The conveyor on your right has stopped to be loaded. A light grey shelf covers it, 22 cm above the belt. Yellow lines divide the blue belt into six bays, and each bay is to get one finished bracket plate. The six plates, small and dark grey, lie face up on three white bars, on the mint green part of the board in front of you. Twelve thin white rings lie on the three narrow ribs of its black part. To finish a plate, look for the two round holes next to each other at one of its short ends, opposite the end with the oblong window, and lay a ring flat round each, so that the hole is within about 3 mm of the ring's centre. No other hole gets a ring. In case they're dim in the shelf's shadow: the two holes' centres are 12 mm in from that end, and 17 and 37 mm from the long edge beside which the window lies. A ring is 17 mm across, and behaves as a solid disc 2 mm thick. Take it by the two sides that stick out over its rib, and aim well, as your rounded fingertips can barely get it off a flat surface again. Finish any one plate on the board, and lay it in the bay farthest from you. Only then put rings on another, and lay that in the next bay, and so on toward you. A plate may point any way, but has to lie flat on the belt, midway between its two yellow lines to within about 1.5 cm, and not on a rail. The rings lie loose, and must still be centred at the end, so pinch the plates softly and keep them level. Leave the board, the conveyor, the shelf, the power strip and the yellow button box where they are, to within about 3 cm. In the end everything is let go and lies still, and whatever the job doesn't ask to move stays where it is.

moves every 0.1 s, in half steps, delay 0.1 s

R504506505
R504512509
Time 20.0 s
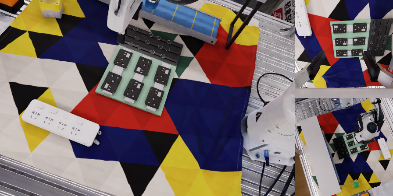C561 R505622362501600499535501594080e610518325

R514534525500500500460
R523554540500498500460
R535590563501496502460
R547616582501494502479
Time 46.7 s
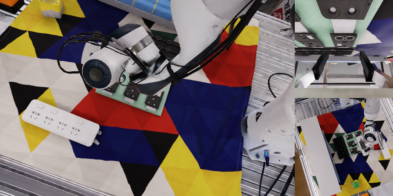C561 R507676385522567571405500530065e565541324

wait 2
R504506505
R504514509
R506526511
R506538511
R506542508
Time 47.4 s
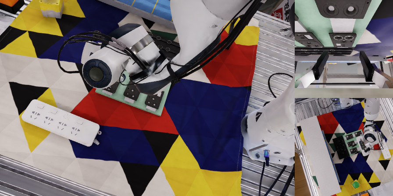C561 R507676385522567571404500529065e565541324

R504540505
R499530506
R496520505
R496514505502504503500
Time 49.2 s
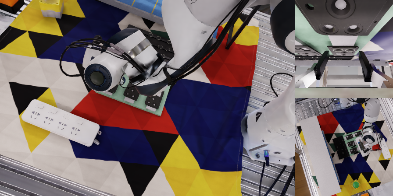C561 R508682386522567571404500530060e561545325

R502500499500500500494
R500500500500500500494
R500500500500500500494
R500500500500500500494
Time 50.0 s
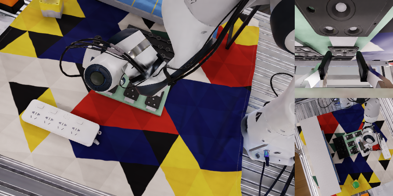C561 R508682386522567571404500530050e561545325

R500500500500500500507
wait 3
R500494500
R500488500
R500470503
R499452508
R490438533
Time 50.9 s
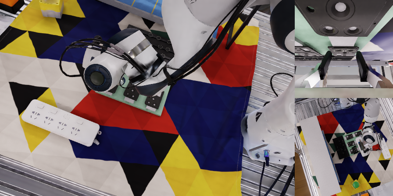C561 R507682386522567571405500530050e561545325

R485428556
R475432597
R470442626
R461454647
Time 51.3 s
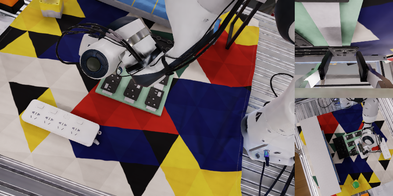C561 R504676394522567571405498531050e563543328

R453468656
R445484659499498496500
R441494660
R438502657
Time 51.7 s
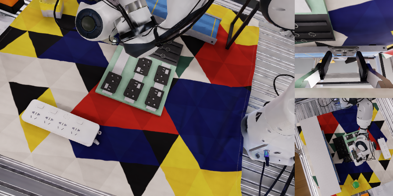C561 R499669417522567571405498531050e562546337

R435504657
R438506657
R441506657
R452510649
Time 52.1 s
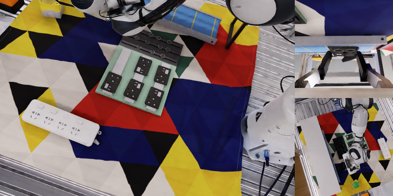C561 R493668441523566572405499531050e558556347

R461514640
R468522614
R472526592
R472530559
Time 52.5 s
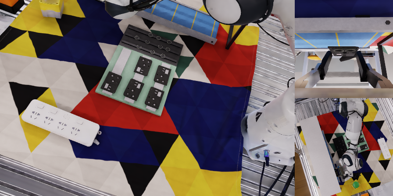C561 R490670463523565572405499531050e557568357

R471532537494498499500
R472528516494498499500
R474524505494498499500
R478518497494498499500
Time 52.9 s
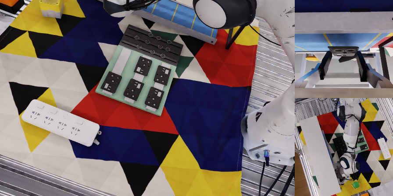C561 R489675470523565572405499532050e556576362

R482512496494498499500
R484506495494498499500
R485500496493500500500
R485498496493500500500
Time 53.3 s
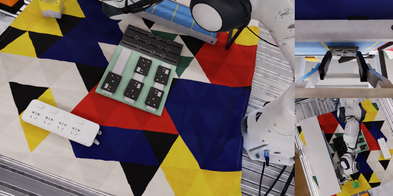C561 R489677470523565572405499531050e555578362

R486496495493500500500
R486496495494498499500
R488498494494498499500
R489498496
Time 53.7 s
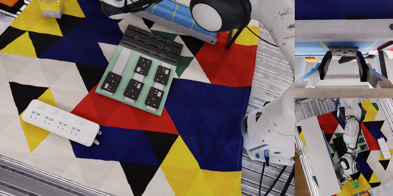C561 R488677470523566572405499532050e556579362

R492498496
R495500496
hold
hold
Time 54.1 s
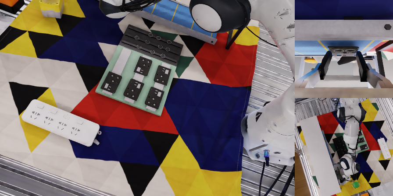C561 R487677469523567570405500531050e555579362

hold
hold
R502496503
R502496503
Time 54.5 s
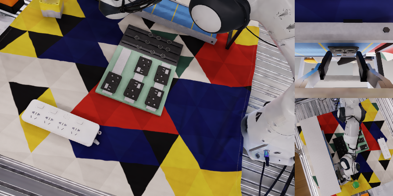C561 R487677469522567570405500530050e555579362

R502496503
hold
hold
hold
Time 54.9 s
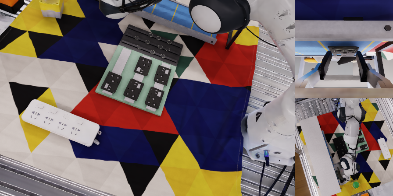C561 R487677469523567571405500531050e555579362

hold
R500500500500500500521
R500500500500500500521
R500500500500500500513
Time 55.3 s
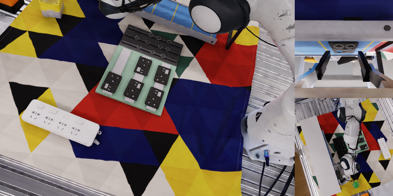C561 R487677469523567571405500531063e555579362

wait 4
R500492497
R500484497
R500462483500500500495
R501440469500500500495
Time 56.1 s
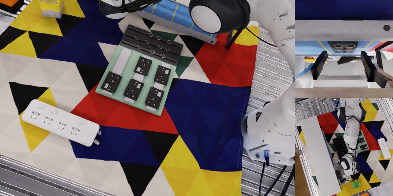C561 R487676469523567571405500530069e555578362

R509432433499502498494
R522432400499502498494
R540448380496508501494
R555464373494514505494
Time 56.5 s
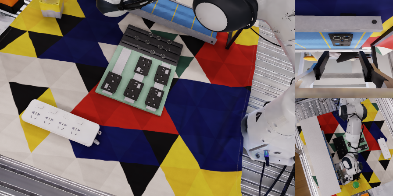C561 R484670463522567571404499530061e555573358

R576478378489532516494
R589486382485546524494
R598492394480562533494
R597494399477572540494
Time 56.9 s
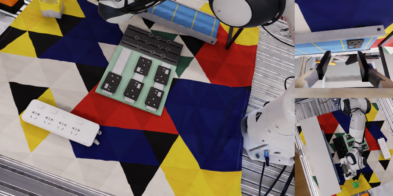C561 R490668448526571565410494544053e557561351

R593494404477578542494
R588494408475580544494
R585494413474582545494
R583494414473582548494
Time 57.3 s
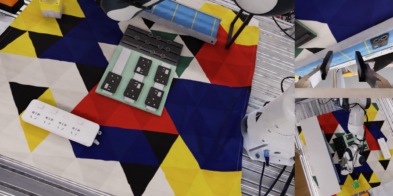C561 R502669437532584545436484575045e562552350

R582492416473582548494
R578490414475582549494
R580488410476580548494
R582486406478580547494
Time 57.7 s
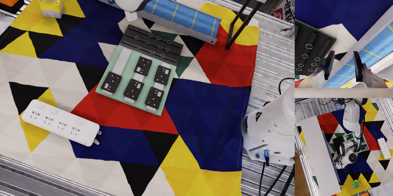C561 R512670429525595521477485596036e570544352

R585488400480574543494
R589490395480570540494
R586500398484554532500
R581510401488540524500
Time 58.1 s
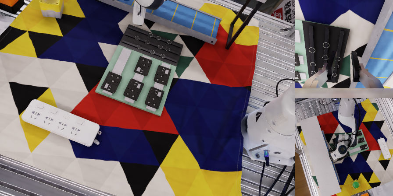C561 R522672420508600505516494599028e580537352

R560520417494524515500
R542528433496514508500
R520522450496508505500
R507514462498504504500
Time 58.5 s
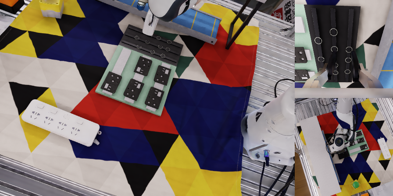C561 R531677412502600501529499596028e585533351

R501506474
R497502480
R498500481
R497500480
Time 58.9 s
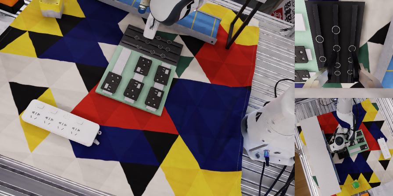C561 R532678411501600501529499596028e585533351

R497500480
R497500480
R500500483
R503498488
R504496492
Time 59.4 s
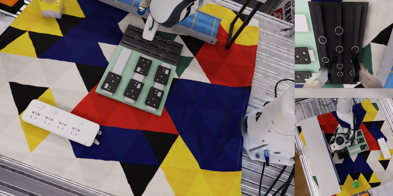C561 R531679409500600500530500595028e585533351

R505494496
R502492499
R502490499
R502490499
R502492499
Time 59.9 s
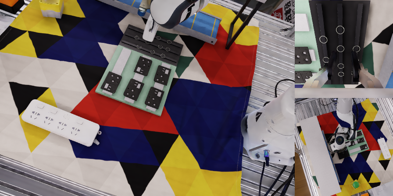C561 R531679408500600500531500595028e586533352

R503496498
hold
hold
hold
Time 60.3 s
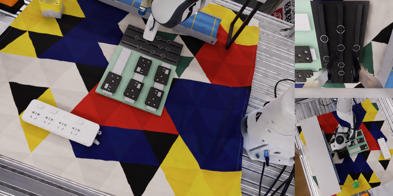C561 R532678408499600500531500595028e586532351

hold
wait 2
R492502503
R485502504
R466504508
